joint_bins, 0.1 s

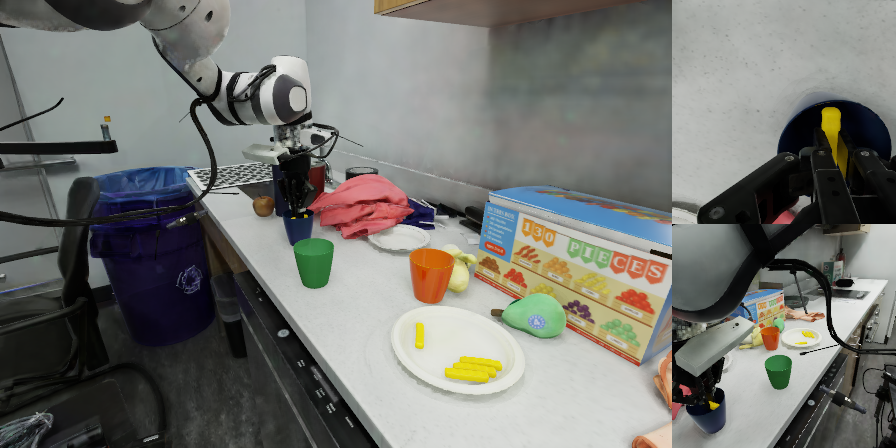R joints 18 34 8 -87 -6 120 29, 634 296 71, -1 -1 -100, 1 100 -1, 11. Camera 178 -342 357, 63 69 -37, 73 -68 -1

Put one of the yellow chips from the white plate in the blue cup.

128 128 128 128 128 128 128 0
